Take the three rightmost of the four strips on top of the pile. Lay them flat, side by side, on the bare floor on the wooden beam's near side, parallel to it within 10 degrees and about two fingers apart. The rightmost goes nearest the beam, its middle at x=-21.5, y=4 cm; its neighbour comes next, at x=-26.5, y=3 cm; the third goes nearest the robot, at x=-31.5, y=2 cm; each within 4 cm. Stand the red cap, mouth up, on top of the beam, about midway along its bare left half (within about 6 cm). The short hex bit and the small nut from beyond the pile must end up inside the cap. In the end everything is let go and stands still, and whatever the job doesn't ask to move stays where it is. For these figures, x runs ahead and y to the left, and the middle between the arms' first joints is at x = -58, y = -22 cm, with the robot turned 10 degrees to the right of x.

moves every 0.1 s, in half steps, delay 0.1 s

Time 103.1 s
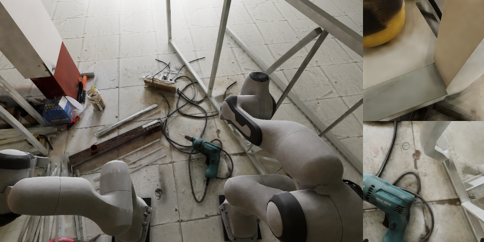C557 R567705382498600497600502504078e575617269 L301776364504589546599500490027e370655293

L480504546
L481504542
L482506538
L483506533
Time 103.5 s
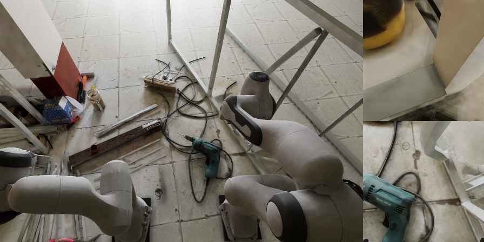C557 R567705382498600497600502504078e575617269 L300776366504589545599500490027e370655294

L483508531
L484508523
L487510515
L489510506
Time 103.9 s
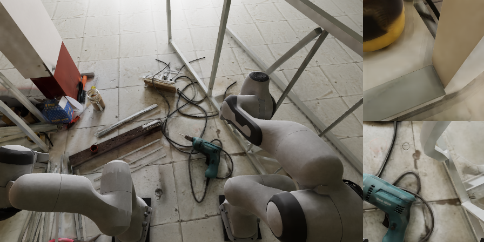C557 R567705382498600497600502504078e575617269 L300775370505589545599500490027e370655297

L490510502
L490512502
L490512502
L491510492503502500500
L491508483503508500500
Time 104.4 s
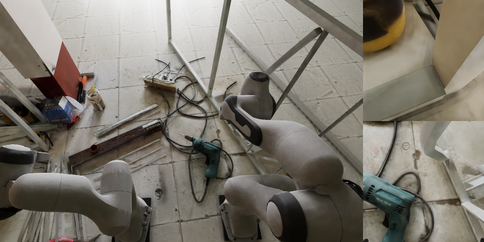C557 R567705382498600497600502504078e575617269 L299775370505589545599500489027e370656297

L491506465503518500500
L490504448503526500500
L492502441503526500500
L494500438503524500500
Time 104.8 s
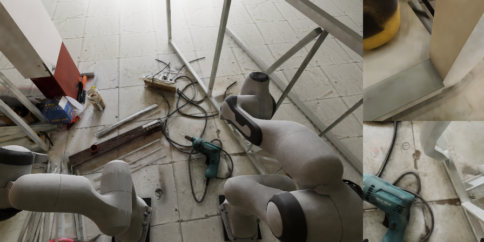C557 R567705382498600497600502504078e575617269 L299775368509590544598499482027e369656296

L498500452504516501500
L501500466504510501500
L505502477506506500500
L506502481
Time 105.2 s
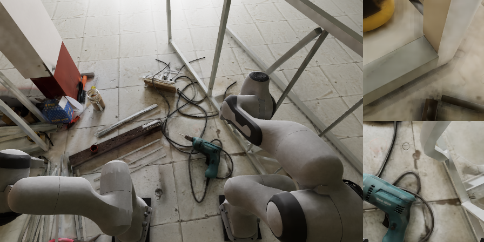C557 R567705382498600497600502504078e575617269 L298775364511590543597500475027e369657293

L506502481
L505502480
L503500479
L503500484
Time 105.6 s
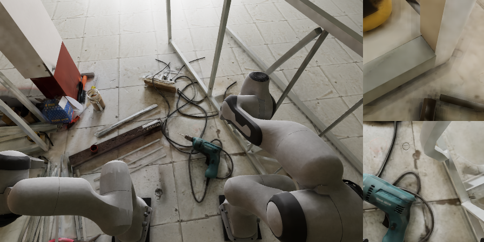C557 R567705382498600497600502504078e575617269 L298775363512589544596500474027e369657292

L507500493
L508500500
L509500505
L504500504
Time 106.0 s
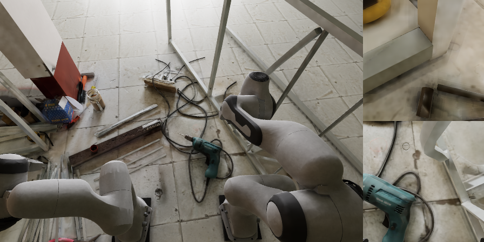C557 R567705382498600497600502504078e575617269 L298775361513588545596500473027e369657290

L501498501
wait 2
L500500508
L501502517
L503506527
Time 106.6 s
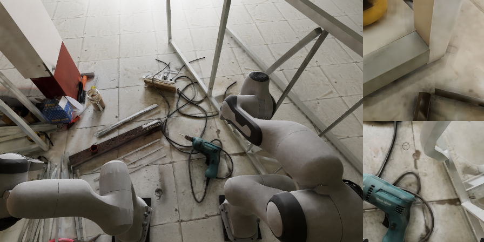C557 R567705382498600497600502504078e575617269 L299775362513588545596500472027e369657290

L502510534
L501516525
L499524516
L496528504497494500500
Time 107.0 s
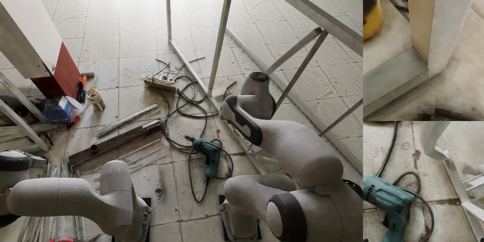C557 R567705382498600497600502504078e575617269 L300775366513588545596500471027e369658292

L494530497497494500500
L494524497497494500500
L493518499
L492514500
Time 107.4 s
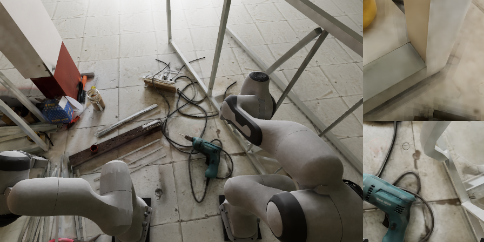C557 R567705382498600497600502504078e575617269 L301778366513588545596500472027e368659293

L490510502
L490510502
L490510502
L492510500
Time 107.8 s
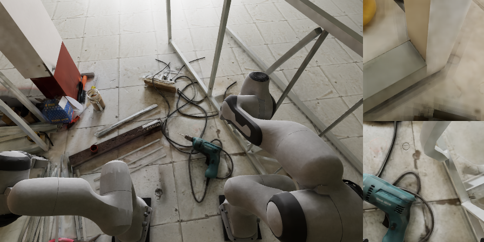C557 R567705382498600497600502504078e575617269 L301778366513589545596500472027e368659293

L493506502
L493504502
L493502502
L494500500
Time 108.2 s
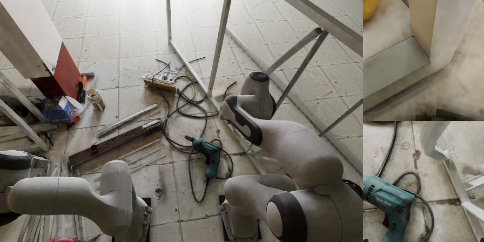C557 R567705382498600497600502504078e575617269 L300779366512589544596500474027e368660294

hold
hold
hold
hold
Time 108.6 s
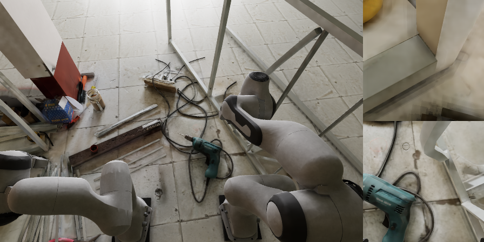C557 R567705382498600497600502504078e575617269 L299780366512589544597500474027e368660294

L503498500500502500473
L503500500500502500473
L503498500500502500488
L503498500501500499489
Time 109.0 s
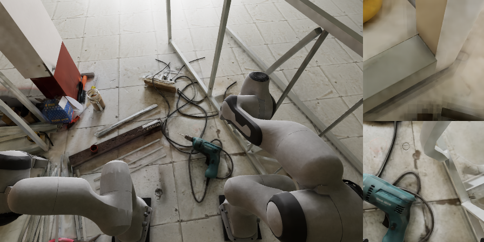C557 R567705382498600497600502504078e575617269 L299780366512589544596500474011e368660294

L503498500501500499489
L503498500501500499489
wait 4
L500488497
L500480494
L499458489
L501438482
L513410477
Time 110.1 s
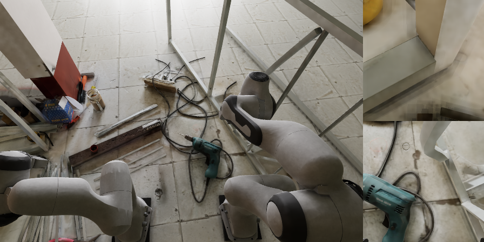C557 R567705382498600497600502504078e575617269 L299778366512589545596500474011e368659293

L530388470
L570392477490490499490
L604402484481478497490
L646430497473464497490
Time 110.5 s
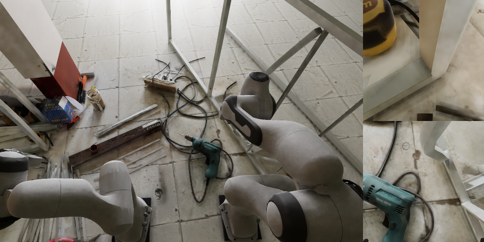C557 R567705382498600497600502504078e575617269 L300766364512588545597500475011e373651291

L670450509469458499490
L685464514467454500490
L686470510465452500490
L679470503463450502490
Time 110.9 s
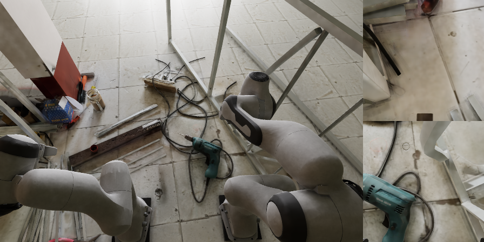C557 R567705382498600497600502504078e575617269 L322761370509593536600493493011e384636298

L671466499463448505490
L666462499465448506490
L664460501468450506490
L659460501469452507490
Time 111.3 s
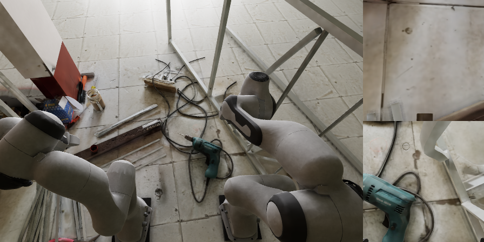C557 R567705382498600497600502504078e575617269 L348760375506598520598491519011e399625311

L653462501471454508490
L629472495473458508490
L607482492476462505490
L570500485485474505490
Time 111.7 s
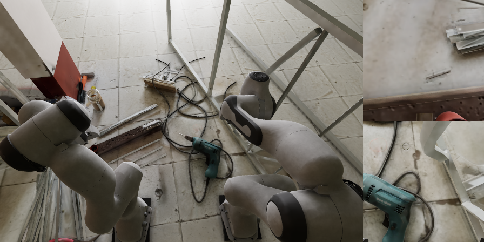C557 R567705382498600497600502504078e575617269 L371758379502600506591496541011e414619318

L543516482490484505490
L519524479496490504490
L505530480499494504490
L499524486
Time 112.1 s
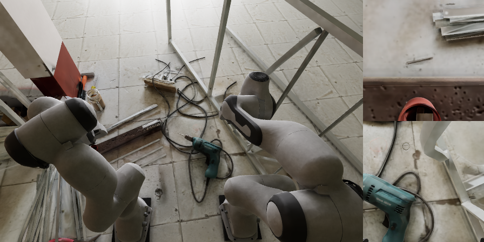C557 R567705382498600497600502504078e575617269 L379759378501600499588499548011e417619320

L500520492
L501514496
L500508497
L499504499
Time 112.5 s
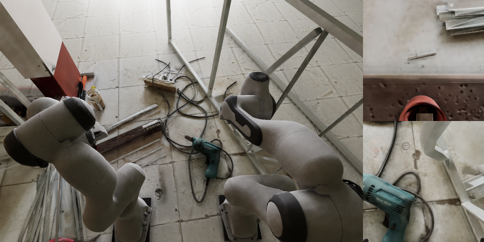C557 R567705382498600497600502504078e575617269 L379762377501600499588500548011e415619321

hold
L500504497
L503504497
L503502497
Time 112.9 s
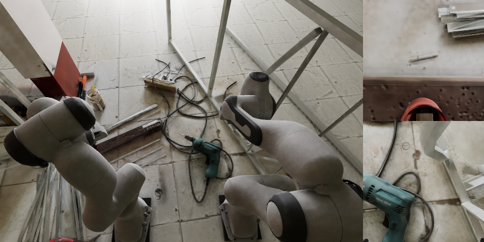C557 R567705382498600497600502504078e575617269 L379762377500600500587500549011e415620321

hold
hold
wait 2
L500498500500500500514
L500498500500500500514
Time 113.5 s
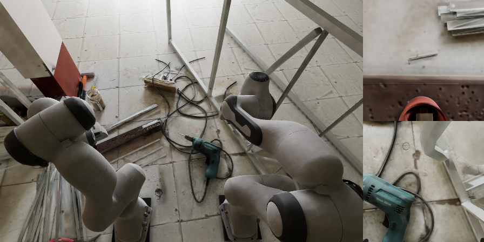C557 R567705382498600497600502504078e575617269 L379762377500600500587500549011e415620321

L500498500500500500513
hold
hold
hold
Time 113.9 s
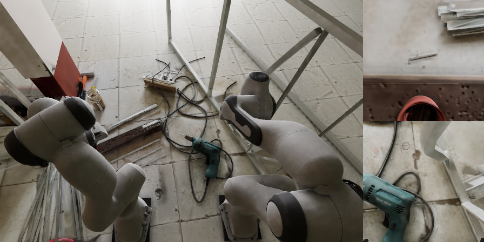C557 R567705382498600497600502504078e575617269 L379762377500600500587500549023e415620321

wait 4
L499490499
L499480499
L484464497504500501500
L471450493509502502500
L441456484519506506531
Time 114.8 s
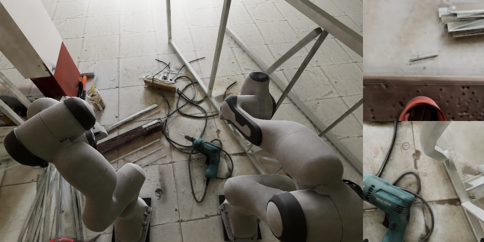C557 R567705382498600497600502504078e575617269 L378761377499600501587500549023e415619321

L417468476527510511531
L388488466538514515517
L378506459540516515500
L408514468532512510500
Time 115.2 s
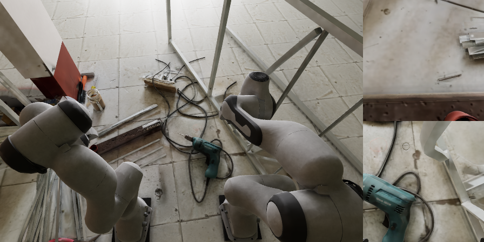C557 R567705382498600497600502504078e575617269 L365756375493599516590499545054e414619316

L401526475533512508500
L432524495526508504500
L408524500536510508500
L384526497542514511500
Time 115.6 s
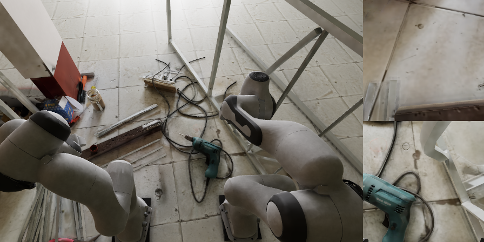C557 R567705382498600497600502504078e575617269 L351757368488595529592500539052e401623306

L357528491552518515500
L338532482556518516500
L328534481562518515500
L340534495562516515500
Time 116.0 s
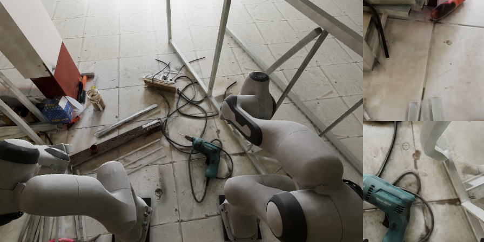C557 R567705382498600497600502504078e575617269 L333759364484587547595500531052e387635287

L356532510559516516500
L386534542544512511500
L410536567530508506500
L437530584517506502500
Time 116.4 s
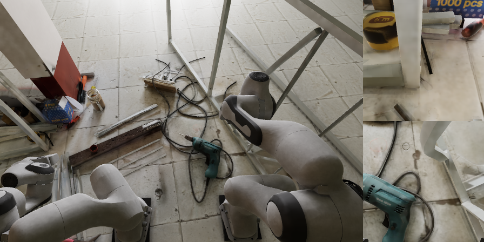C557 R567705382498600497600502504078e575617269 L314764361482572567597501526052e376658264

L457522588510506501500
L468514579504506501500
L473512565
L475514548
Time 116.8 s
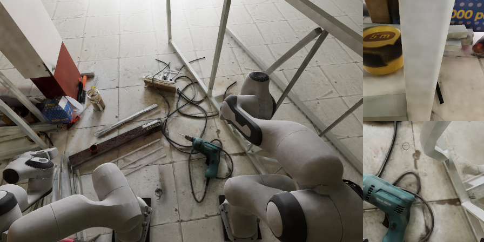C557 R567705382498600497600502504078e575617269 L309766373482568571597500523052e370668267

L478514536
L481514524
L484514515
L488514508
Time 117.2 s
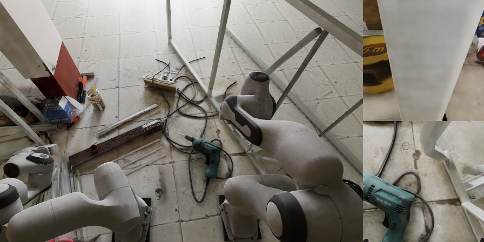C557 R567705382498600497600502504078e575617269 L307766378483568571597501522052e368669272

L487512505
L490512505
L489510506
L492510506
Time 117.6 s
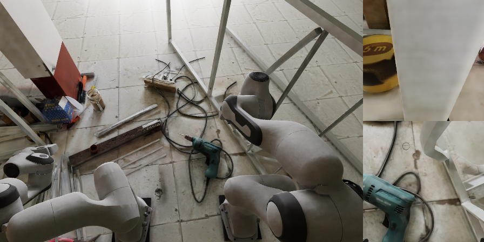C557 R567705382498600497600502504078e575617269 L307767378482568571597501523052e368670272

L495508506
L496506504
hold
hold
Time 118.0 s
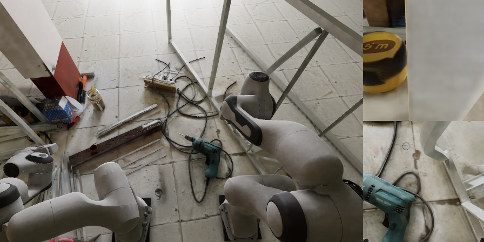C557 R567705382498600497600502504078e575617269 L306768379483568572597499524052e367671273

hold
L501496499
L501496499
L501496499
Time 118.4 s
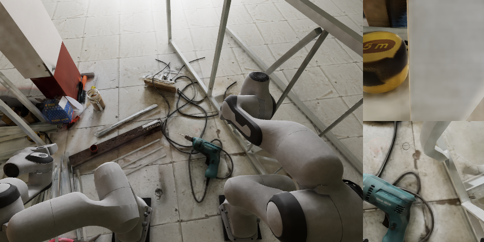C557 R567705382498600497600502504078e575617269 L306768379483568572597500523052e367671273

L501496499
L501496499
L501496499
L501496499
L501496499
L501496499
L501496499
L501496499
L501496499
L501498499
L504498498500500500460
L507498501500500500460
L507498501500500500463
L501496499499498501474
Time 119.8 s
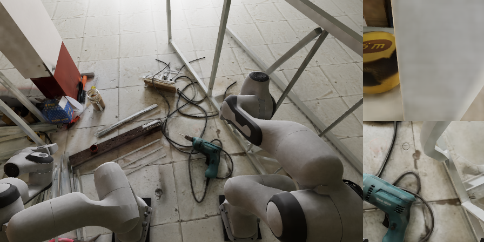C557 R567705382498600497600502504078e575617269 L306769379484568572597499523027e367671273

L501496499499498501474
L501496499499498501474
L501496499
L503496500
L501496499
L501496499
L501496499
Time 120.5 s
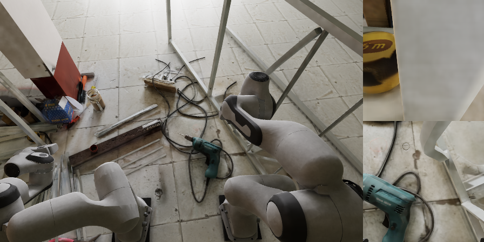C557 R567705382498600497600502504078e575617269 L306769379483568572597500524027e367671273

L503496500
L503496500
L503496500
L503498500
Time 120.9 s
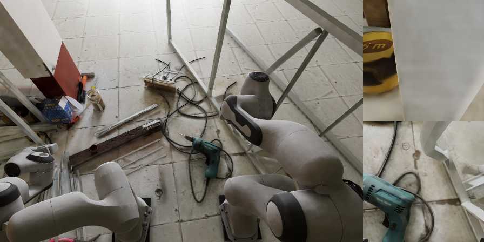C557 R567705382498600497600502504078e575617269 L306769379482568571597500524027e367671273

L503498500
L503498500
L503498500
L504498493
L505498488
L506498481
L507498477
L509498473
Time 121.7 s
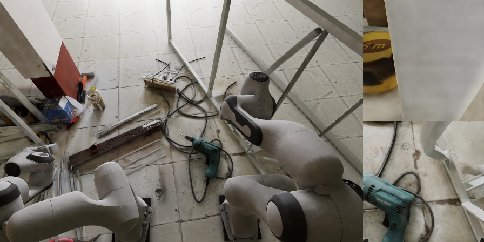C557 R567705382498600497600502504078e575617269 L306769379482568571597501524026e367670274

L508498470
L507498474
L509498473
L509498473
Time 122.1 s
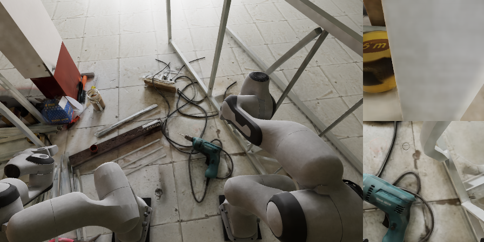C557 R567705382498600497600502504078e575617269 L307768376482569570597501524026e368669272

L509498478
L508498483
L505498488
L505498491
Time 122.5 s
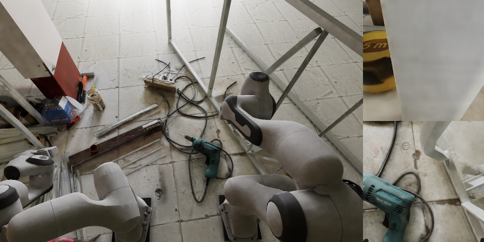C557 R567705382498600497600502504078e575617269 L307768374481569570597501524026e369669271

L505498491
L505498491
L505498491
L505498491
L505498491
L505498491503502497526
L505498491503502497526
L505498491503502497526
L504500493503502497506
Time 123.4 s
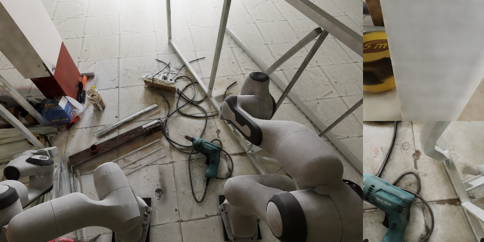C557 R567705382498600497600502504078e575617269 L307768374481569570597501524049e369669270

L503504497
L500506503
L497506506
L499502499
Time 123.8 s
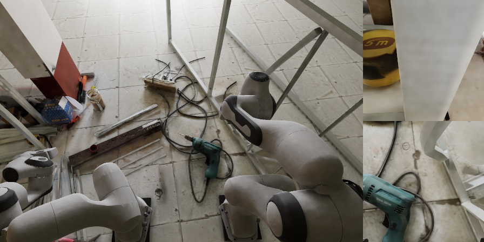C557 R567705382498600497600502504078e575617269 L308768372483569570597500524052e370668268

L499498489
L505488459
L513478436
L533470422499498499500
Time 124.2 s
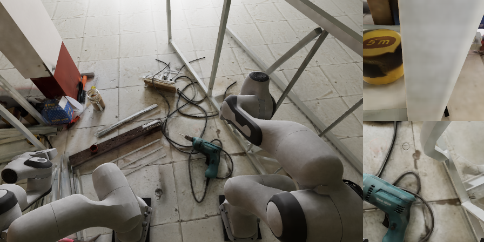C557 R567705382498600497600502504078e575617269 L308767370483569571597500524052e371667266

L551466420494498497500
L589466446478496494500
L618466475466494490500
L646464497453490487500
